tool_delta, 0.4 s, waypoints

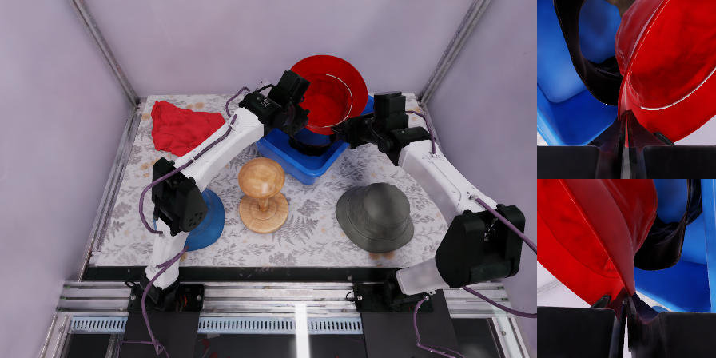R 180 634 540, -28 62 73, 20 78 -59, 1. L 83 631 560, 26 71 66, 61 -65 46, 1. Camera 859, -2 86 51, 100 2 0

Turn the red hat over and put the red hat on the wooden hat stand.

R502502503499504501499 L499501499499498501499
